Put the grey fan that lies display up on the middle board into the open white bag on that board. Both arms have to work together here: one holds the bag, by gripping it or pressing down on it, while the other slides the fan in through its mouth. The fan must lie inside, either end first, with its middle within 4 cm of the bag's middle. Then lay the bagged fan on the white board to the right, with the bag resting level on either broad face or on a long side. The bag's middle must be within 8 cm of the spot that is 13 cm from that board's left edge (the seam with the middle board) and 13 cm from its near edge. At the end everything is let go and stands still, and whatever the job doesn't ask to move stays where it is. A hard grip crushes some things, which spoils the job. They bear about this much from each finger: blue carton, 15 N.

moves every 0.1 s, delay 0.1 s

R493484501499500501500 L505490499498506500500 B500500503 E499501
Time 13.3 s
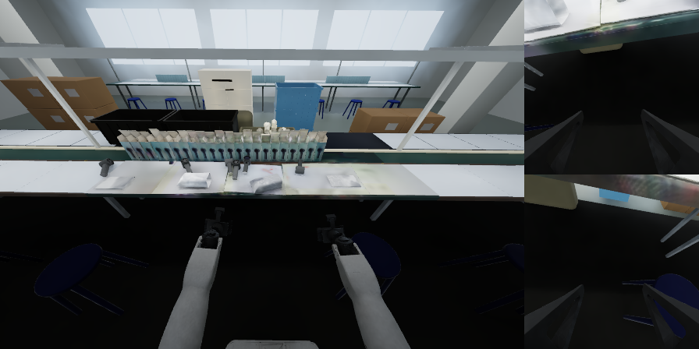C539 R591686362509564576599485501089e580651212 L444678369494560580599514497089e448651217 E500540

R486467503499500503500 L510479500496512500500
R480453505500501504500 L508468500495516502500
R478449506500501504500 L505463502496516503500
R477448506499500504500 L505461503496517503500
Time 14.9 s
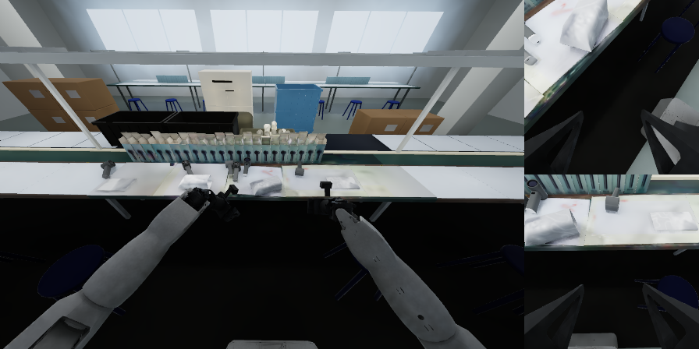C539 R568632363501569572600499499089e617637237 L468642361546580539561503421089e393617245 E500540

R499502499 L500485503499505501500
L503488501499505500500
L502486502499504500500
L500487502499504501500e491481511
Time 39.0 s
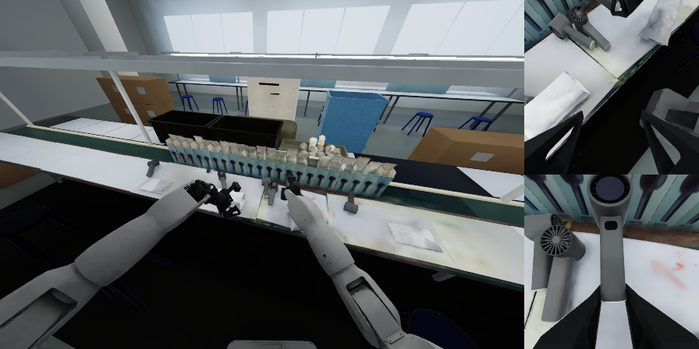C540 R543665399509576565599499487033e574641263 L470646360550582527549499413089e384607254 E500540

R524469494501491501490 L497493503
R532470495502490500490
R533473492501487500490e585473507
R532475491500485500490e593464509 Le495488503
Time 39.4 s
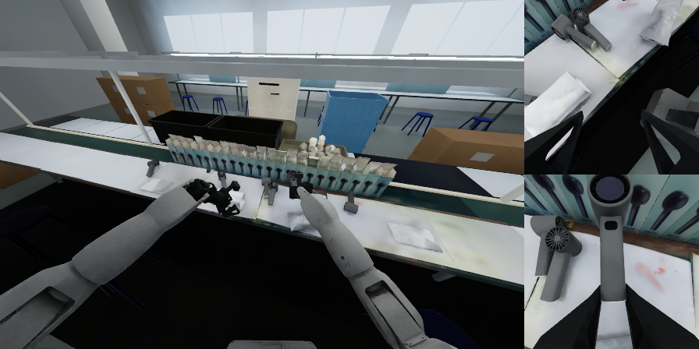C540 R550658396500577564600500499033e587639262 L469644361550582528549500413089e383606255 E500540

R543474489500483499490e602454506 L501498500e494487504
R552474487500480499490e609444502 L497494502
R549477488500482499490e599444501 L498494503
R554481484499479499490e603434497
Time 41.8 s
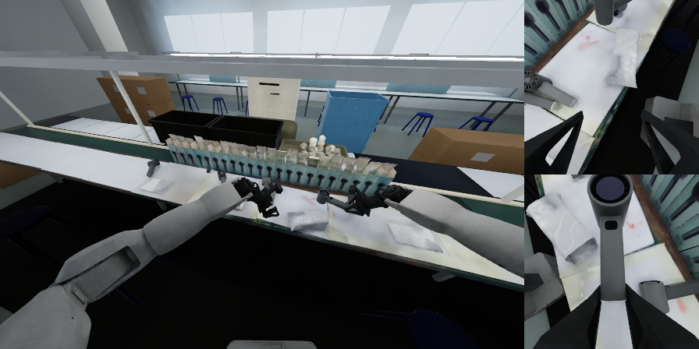C540 R610654365453582532556499583033e664581247 L518645360562577515525499403089e404607279 E500540

R525496490500493500490 L531499497500505498500
R525495491501494499490 L531498498500504498500
R523496487501491500490 L533501499500505499500e519493517
R525500482500489500490 L537501500501506499500e523491520
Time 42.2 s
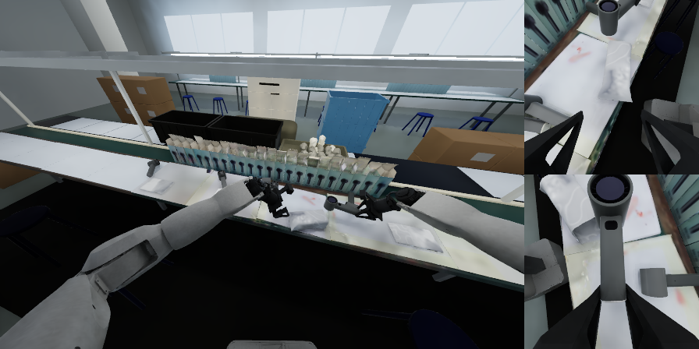C540 R620655359451583525545499589033e666578243 L530645359564576511518499402089e412608284 E500540

R520499489500494500490 L530496500501504499500
R518505488500495500490 L530497500500504498500
R514510485501492500490 L533503499500505499500
R514514482500492500490 L532506500500504499500
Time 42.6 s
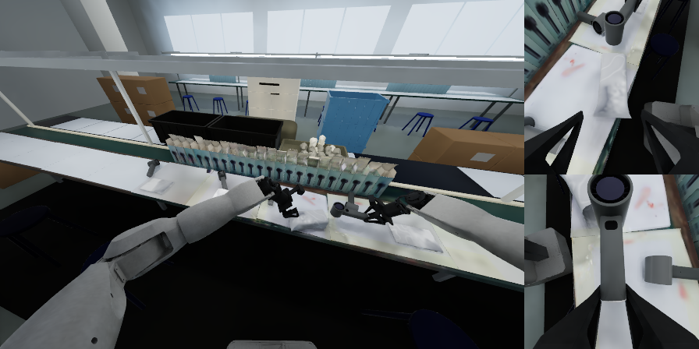C540 R628657354449583520535498594033e667577241 L542646360566575507512499401089e420607290 E500540

R508508488499496501490 L521503498
R505508491499497501490 L515505497
R503508492500497500490 L510509499e506495505
R502507494501497500490 L508512499500501501500e506495505
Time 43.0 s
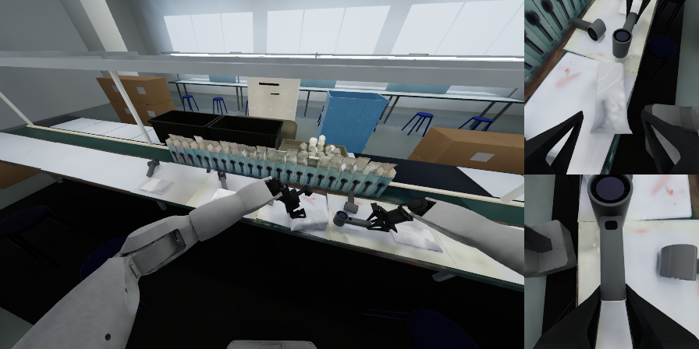C540 R631664348448584515529500596033e668577239 L550648359567574505508499400089e426608292 E500540

R501507493 L507508499
R501505494500498501490 L508504501
R501503496 L507503499
R501501498 L505505499
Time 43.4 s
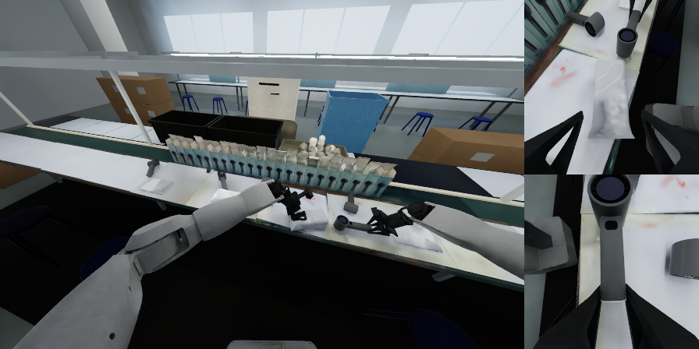C540 R631668345448584514526500597033e668578239 L552651359566575504508499400089e428608293 E500540

R500501498501498501490 L503507499
R500502496 L502508499
R500503496500498501490 L503507498
R499500498 L502507497e500495502
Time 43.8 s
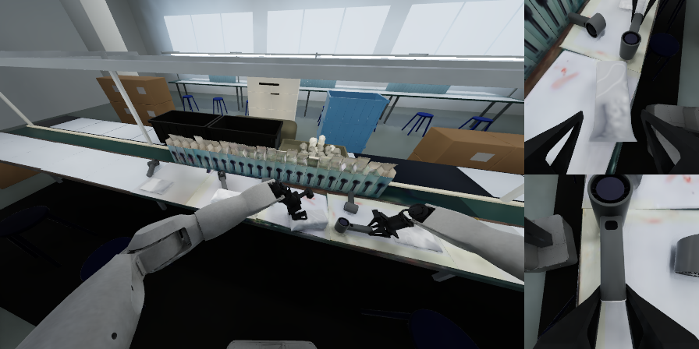C540 R633670344447584513525500597033e668578238 L553652360567574505508500400089e429608293 E500540

R499498500 L501506497e499494502
R498496501 L500502498
R498496501 L500497502
R498495501 L501498501
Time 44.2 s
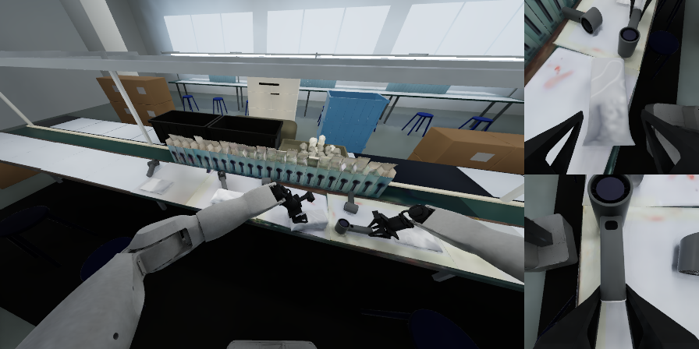C540 R633671343447584513524500597033e667579238 L554655358566575504507499400089e429608293 E500540

R498495501
R498496500
R499496501
R499496501
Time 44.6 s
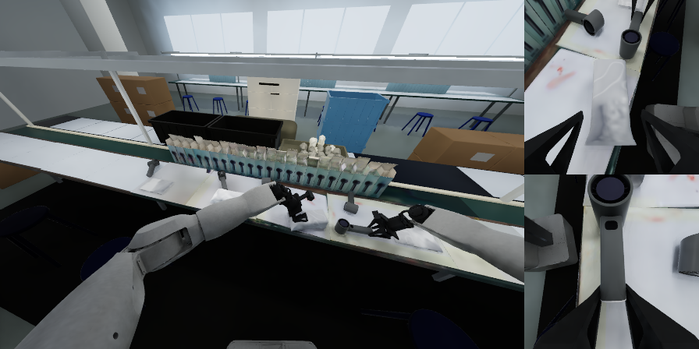C540 R633671343447584513524500597033e667579238 L554655359566575505507499400089e430608294 E500540

R499497501
R500497500 L500498500
R500497500 L500498500
R500498500 L500498500
R500498500 L500498500
R500497500 L500498500
R500498500 L500498500
R500498500 L500498500
R500498500 L500498500
R500498500 L500497500
R500498500 L500497500
R500498500 L502504502
R500498500 L506510504500501499500
R500498500 L505514502
R500498500 L504514499
L502515498
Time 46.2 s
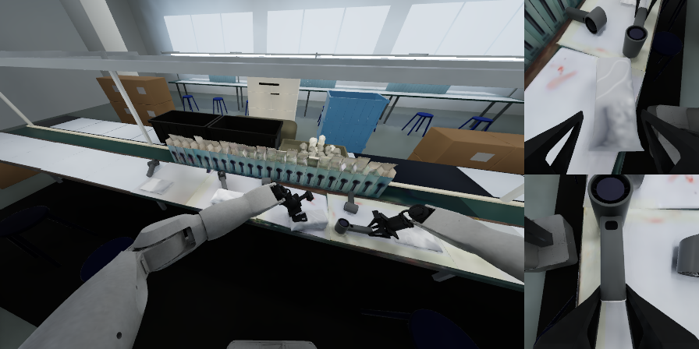C540 R633671343447584513524500597033e667579238 L554658361567574505508500400089e431608294 E500540

R500498500 L501516498
R500498500 L500516497
R500498500 L500515498
R500498500 L500513498
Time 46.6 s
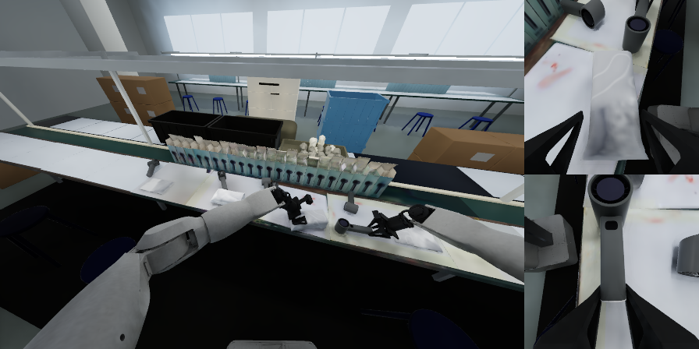C540 R633671343447584513524500597033e667579238 L555664361567574504507500400089e433610293 E500540

R500498500 L501512498
R500498500 L501507498500500501487
R500498500 L501503498500500501487
R500498500 L501499498500500500493
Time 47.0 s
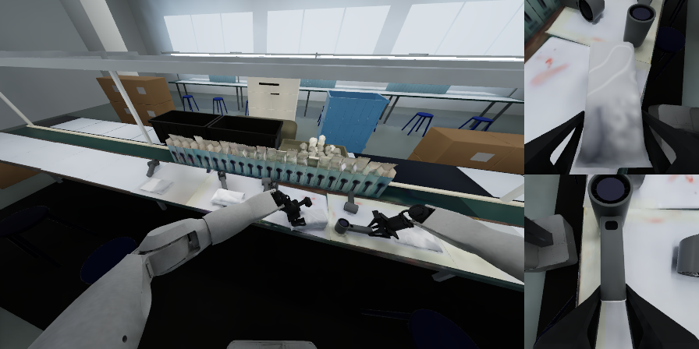C540 R633671343447584513524500597033e667579238 L555668361567574504507500400082e434611292 E500540

R500498500
R500497500
R500498500
R495499502 L500499500500505500506
R490499503 L500499501500510500500
R486500504 L500500503500512501500
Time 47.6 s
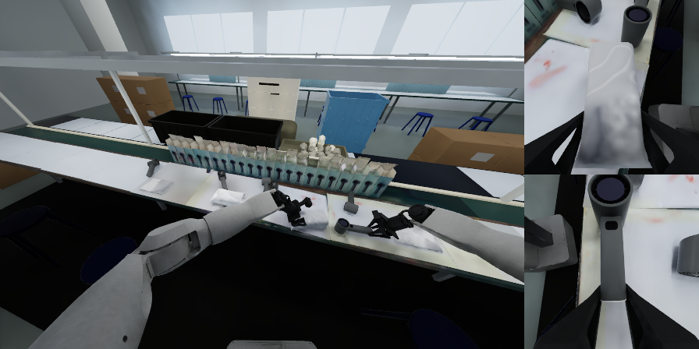C540 R632671343447584513524500597033e667579239 L556668360568573501502500400080e434611293 E500540

R485499505 L499499505500510501500
R490499504 L499498505500506501500
R493498503501501500490 L499498504501505501500
R494498503 L499498503501506501500
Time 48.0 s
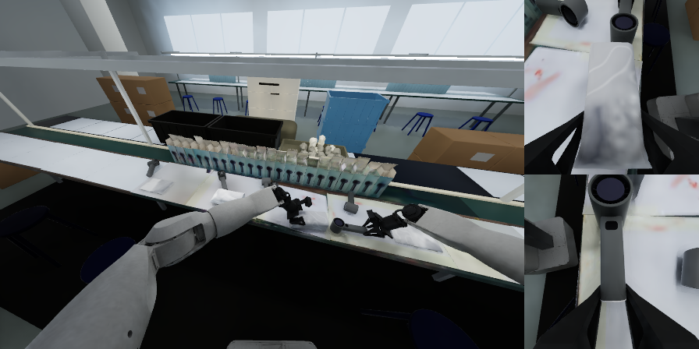C540 R627672345446583513524500597033e666580240 L556668361568573492489500401080e438607297 E500540

R492499503 L499499503500507501500
R493499502 L499499503500505501500
R493499502 L499499504501505501500
R492499502 L499498502500506500500
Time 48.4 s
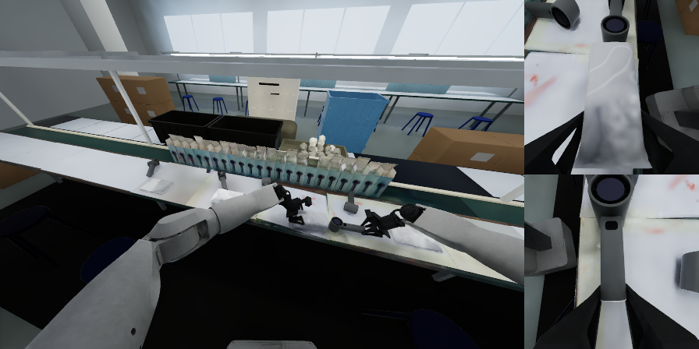C540 R625672346447583514525500597033e666580240 L556668362566574487481500402080e440605299 E500540

R495499502 L499499502500504501500
R498498502 L499499503
R500497501 L499498501
R500497501 L499498501
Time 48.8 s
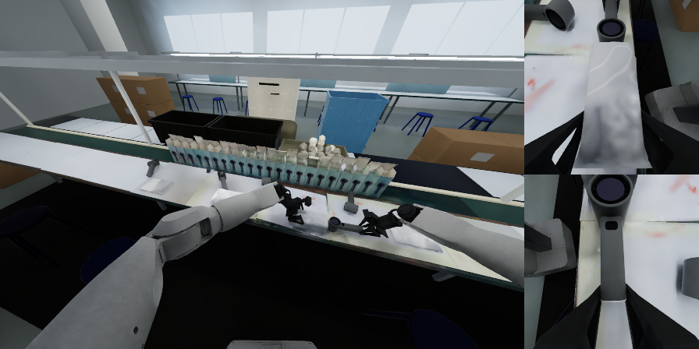C540 R624672346446583514525500597033e666581241 L556668362566574483476500403080e442604300 E500540

R500498501 L499499501
R500497501 L499499501
R500497501
R501497501
R500498500 L499498501
R500498500
R500498500
R500498500
R500498500
R498499498500501501490
R496499496
R494500496
R493500497
R494500499
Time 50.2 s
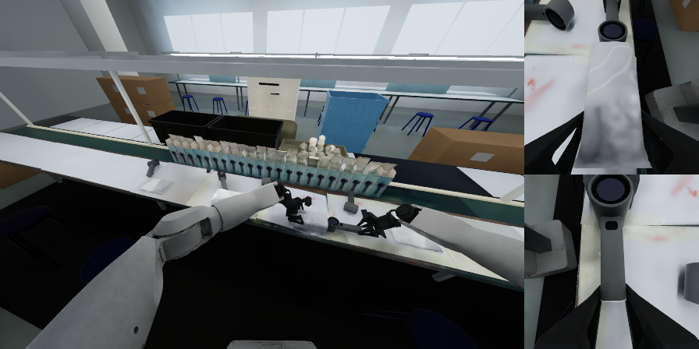C540 R621672346446583514525500597033e666581241 L556668362565574483476500403080e442604300 E500540

R492499500
R487499501
R483499502 L500498500
R473498505 L500498499
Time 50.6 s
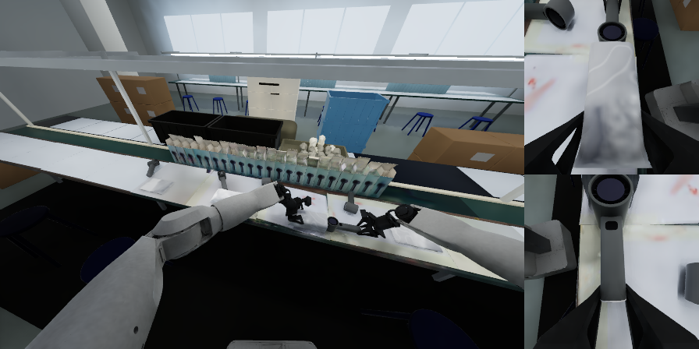C540 R620673346447583515527500596033e666581241 L555668362565574484476500403080e442604300 E500540

R466498507 L501498499
R463497508 L501498499
R464498509 L501498499
R464498509 L500498499
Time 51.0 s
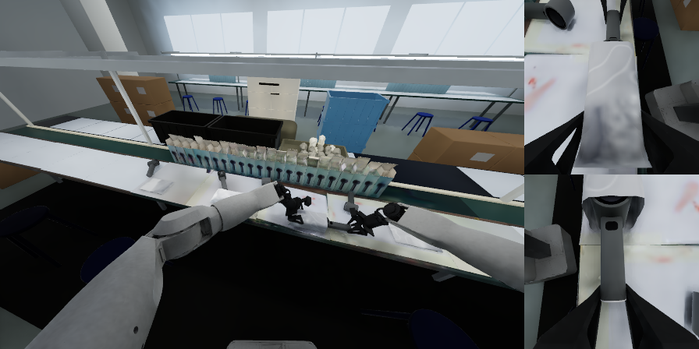C540 R608673349446583515526500596033e663584245 L555668362565574484476500403080e442604300 E500540

R464498509 L501498499
R476497506 L501498499
R480498505 L501498499
R481498505e494508504
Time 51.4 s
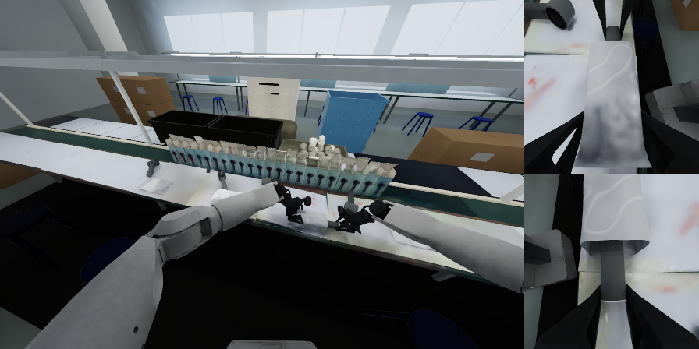C540 R596673352446583514526500597033e660588249 L555668362565574484476500403080e442604300 E500540

R482498505e494508504
R481500502 L500498500
R485501499
R489500500 L500498499
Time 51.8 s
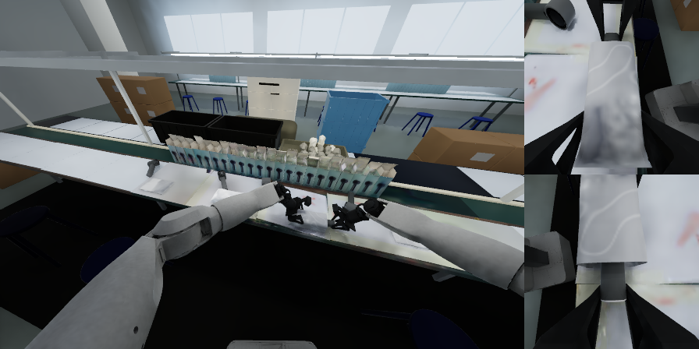C540 R591673354446583515526499597033e658590251 L555668362565574484476500403080e442604300 E500540

R492500501 L500498499
R492500501
R492499501
R491499501
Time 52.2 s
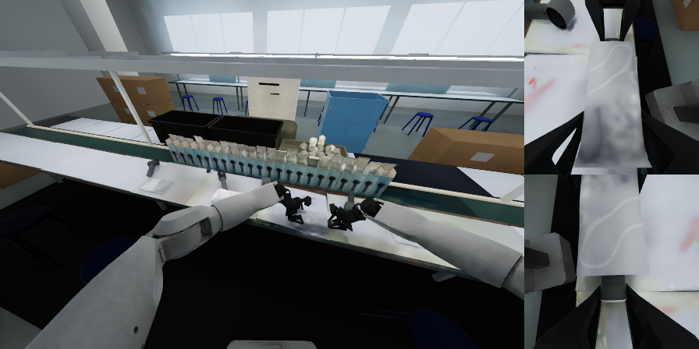C540 R588673354446583515526500597033e657591252 L555668362565574484476500403080e442604300 E500540

R490500501
R493499500 L500498500
R496499499
L500498500
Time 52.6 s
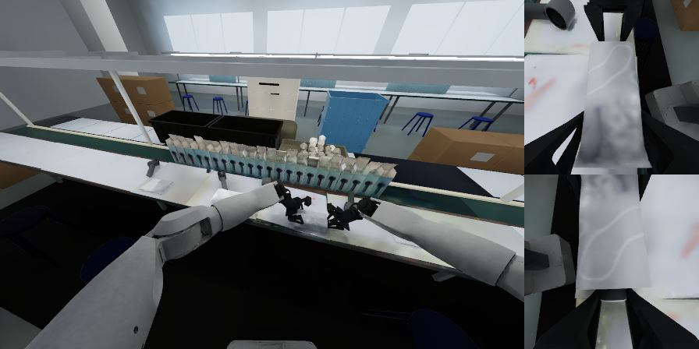C540 R585673355446583515526500597033e656592253 L555668362565574484476500403080e442604300 E500540

L500498500
L500498500
L500498500
L500498500
L500498500
L500498500
L500498500
L500498500
L500498500
L500497500
L500498500
R499498500 L500498500500499500514
R497498501 L500497500500500500511
R497498501 L499498501500500500508
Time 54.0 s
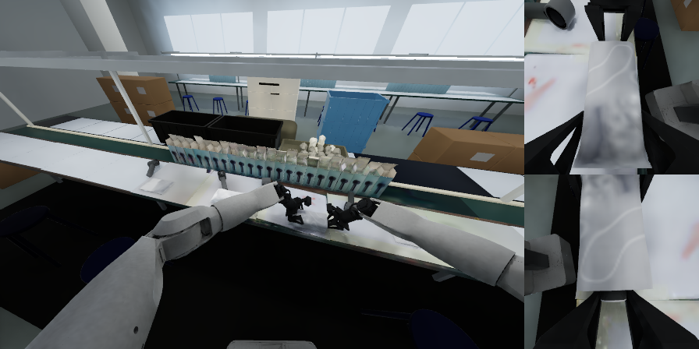C540 R585673355446583515526500597033e656592253 L555668362565574484476499403085e442604300 E500540

R497498501 L501494502
R498495501500501501490 L501479502
R498493500 L500465502
R499492500501500502490 L501461502
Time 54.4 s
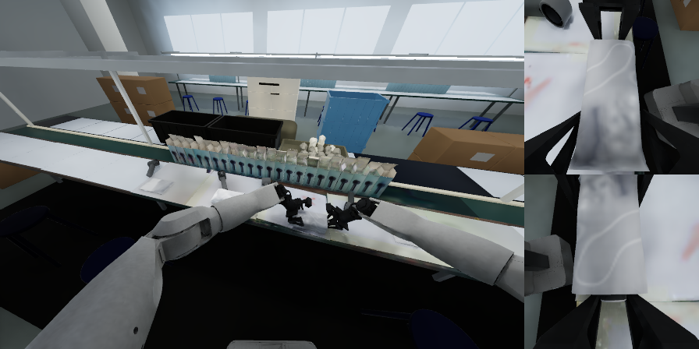C540 R584673355446583515526500596033e656592254 L556667360564575483476499403089e441604300 E500540

R499490500 L498457507
R502488501501500503490 L496458504
R502489501 L496462502
R510490500501501502490 L486468506
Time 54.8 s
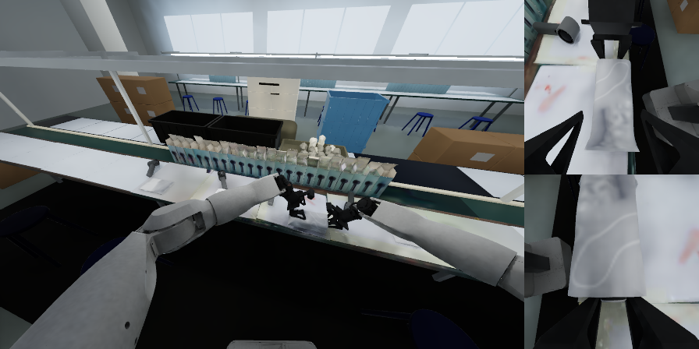C540 R583671355444581516526499597033e657592253 L555653361565574483476499403089e437599302 E500540

R518491498 L475472509
R517492499500500502490 L476480509e483493497
R526494499 L479485509e486496496
R534494499 L484489505
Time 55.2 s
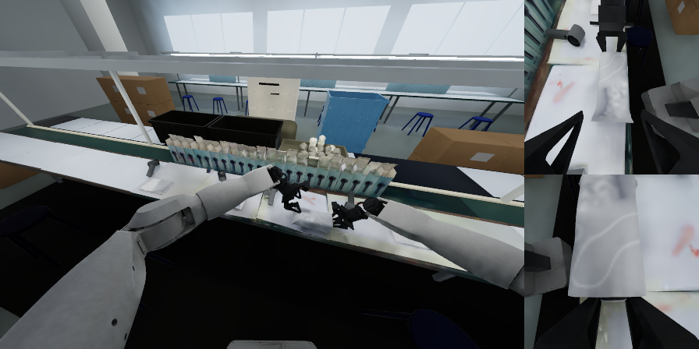C540 R589669354442580516526499597033e659589250 L547643365565574484477500403089e431595302 E500540

R537495497 L487492500
R541496498 L492494501
R542496499 L498494501
R540496498 L499495500
